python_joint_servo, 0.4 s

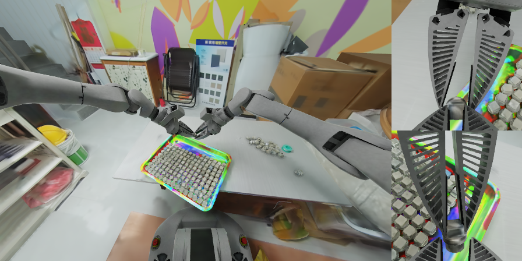R joints 0 -45 -56 -106 10 -39 56, 564 11 158, 22 58 -79, 97 -1 26, 30. L joints -56 55 130 -104 -60 9 -27, 557 43 175, 23 -64 -73, -97 -15 -17, 15. Base. Camera 51 25 646, 75 -1 -66, -1 -100 0
right.servo_j([0.003, -0.781, -0.972, -1.858, 0.179, -0.688, 0.981])
right.gripper.move(0.030)
left.servo_j([-0.984, 0.968, 2.267, -1.810, -1.053, 0.157, -0.467])
left.gripper.move(0.015)
base.move(0.000, 0.000, 0.000)

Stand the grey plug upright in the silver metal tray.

right.servo_j([0.012, -0.848, -0.937, -1.930, 0.203, -0.719, 1.018])
right.gripper.move(0.031)
left.servo_j([-0.988, 0.957, 2.267, -1.807, -1.049, 0.158, -0.478])
left.gripper.move(0.009)
